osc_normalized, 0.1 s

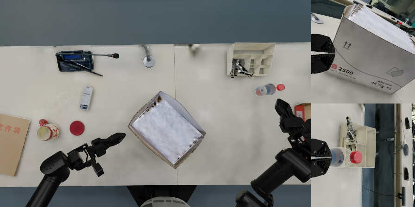R 515 -571 194, 82 7 -56, 8 -100 -1, 0. L 336 209 146, 37 -80 -47, -69 10 -72, 0. Camera 474 30 1172, 3 1 -100, 0 -100 -1

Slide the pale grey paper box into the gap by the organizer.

[0.000, 0.000, 0.000, 0.000, 0.000, 0.000, 1.00, 0.008, -0.056, 0.005, -0.052, -0.079, -0.045, 1.00]
